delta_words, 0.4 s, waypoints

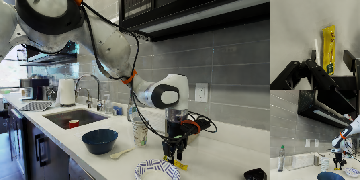R 164 341 546, -1 100 -2, -78 -1 -62, 50. Camera 358, 0 10 100, 100 1 0

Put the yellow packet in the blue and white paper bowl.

R left 2 down 5 away 3 tipaway 1 ccw 1 close 3
